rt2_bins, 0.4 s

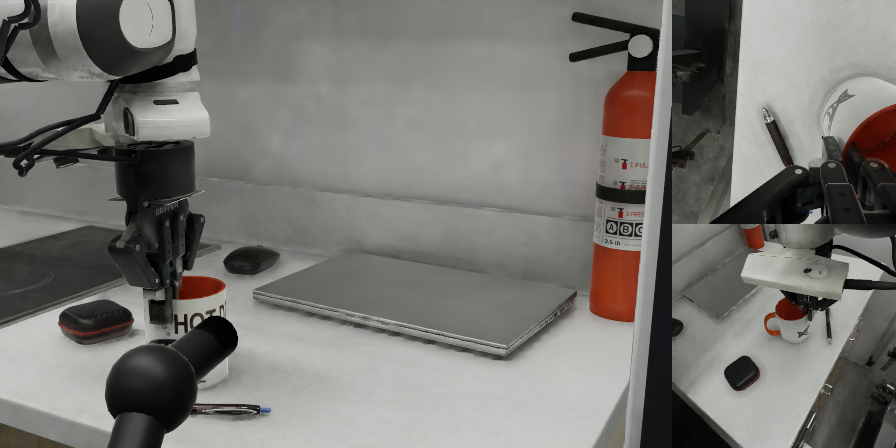R 454 98 87, 1 0 -100, 98 18 1, 5. Camera -117 -449 350, 83 51 -23, 52 -85 0

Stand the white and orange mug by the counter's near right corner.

0 128 128 131 128 128 128 254
